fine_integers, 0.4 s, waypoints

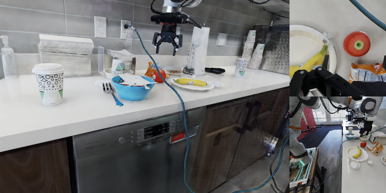R 718 -26 153, -1 2 -100, 98 19 0, 89. Camera 254 735 247, 56 -75 -35, -78 -62 9
71782,-2552,15345,-19799,-24102,-200,8860

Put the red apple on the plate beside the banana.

74137,-3789,9101,-19679,-22260,-2150,8860
